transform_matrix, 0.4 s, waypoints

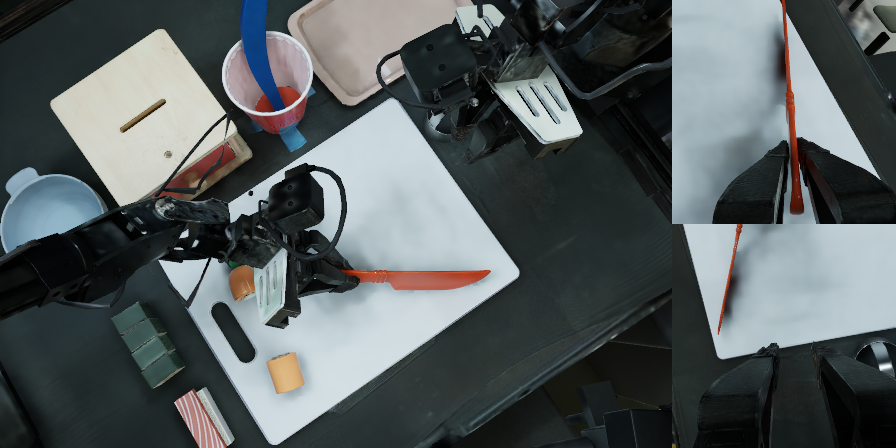R -50 -187 154, -18 43 -89, 95 -18 -27, 19. L -91 -22 46, -63 -60 -49, -77 40 50, 3. Camera -113 5 704, 12 -7 -99, -55 -83 -1
right matrix: 0.273 0.946 -0.175 -0.050 0.887 -0.177 0.426 -0.187 0.371 -0.272 -0.888 0.154; gripper: 0.019
left matrix: 0.106 -0.767 -0.633 -0.091 -0.695 0.398 -0.598 -0.022 0.711 0.503 -0.491 0.046; gripper: 0.003

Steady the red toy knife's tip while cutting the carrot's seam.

right matrix: 0.274 0.945 -0.176 -0.050 0.896 -0.185 0.403 -0.194 0.349 -0.268 -0.898 0.152; gripper: 0.020
left matrix: 0.101 -0.762 -0.639 -0.093 -0.683 0.414 -0.602 -0.026 0.724 0.497 -0.479 0.040; gripper: 0.000
